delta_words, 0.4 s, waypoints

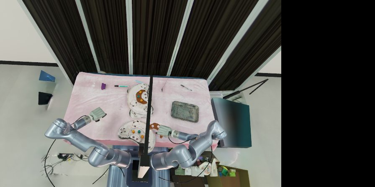R 210 1310 376, -6 98 -19, -95 1 30, 34, tips -21 93 121, -37 124 139, -40 79 98, -50 82 79, -68 78 74. L -294 1228 484, 0 100 0, 74 0 68, 25, tips -10 92 115, 6 118 139, 15 78 86, 28 81 72, 46 79 68. Camera 1382, 2 86 51, 100 -3 0

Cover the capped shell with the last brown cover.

R left 144 up 32 near 30 tipnear 1 ccw 3 close 18t500500500 L right 0 tipaway 0 open 5m500500500r500500500
